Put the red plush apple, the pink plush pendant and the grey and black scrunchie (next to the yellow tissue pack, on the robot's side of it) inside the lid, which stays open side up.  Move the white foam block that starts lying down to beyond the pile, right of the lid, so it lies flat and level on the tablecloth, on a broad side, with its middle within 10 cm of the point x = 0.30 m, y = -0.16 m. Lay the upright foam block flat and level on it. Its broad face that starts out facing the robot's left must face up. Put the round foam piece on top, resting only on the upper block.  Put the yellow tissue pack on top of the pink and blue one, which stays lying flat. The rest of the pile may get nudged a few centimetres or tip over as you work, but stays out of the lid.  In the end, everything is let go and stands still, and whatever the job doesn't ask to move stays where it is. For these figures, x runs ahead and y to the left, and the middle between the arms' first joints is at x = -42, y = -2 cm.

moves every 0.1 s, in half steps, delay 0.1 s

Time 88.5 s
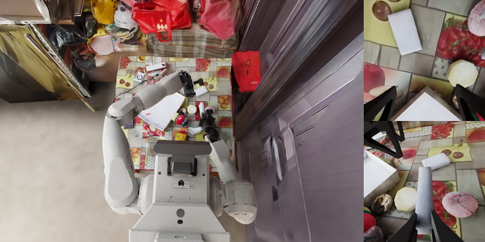C571 R538830378479547586597522511016e577813227 L516828413530595503516498401078e420754342

R513480550486500536500 L450484468504520499500
R512484548484500535500 L453486463504520499506
R506488546484498535500 L458484458503520497506
R506488548486498536500 L462490452503520497505
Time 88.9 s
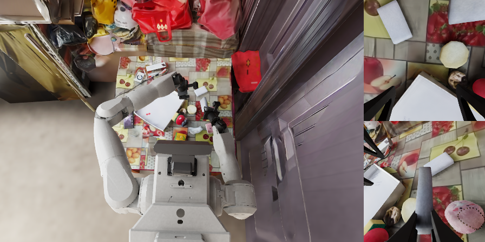C571 R541827387467551580588546508016e573815237 L508826405532595501501501400083e408750340

R507490551486500536500e496502563 L465490455504518499500
R505492550484500535500e508498565 L470494452504518499500
R507494551484498533500 L475496447504520499500e453510471
R515498553484500533500 L477498446504520499500e456516468
